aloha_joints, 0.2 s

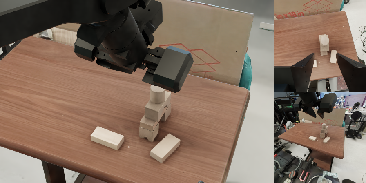R joints -12 122 112 -51 -4 -6, 522 -97 174, 50 -3 -86, -8 -100 -1, 44. Camera 24 -326 615, 68 32 -66, 43 -90 0
[-0.207, 2.124, 1.963, -0.882, -0.072, -0.109, 0.51]

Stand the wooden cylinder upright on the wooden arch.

done
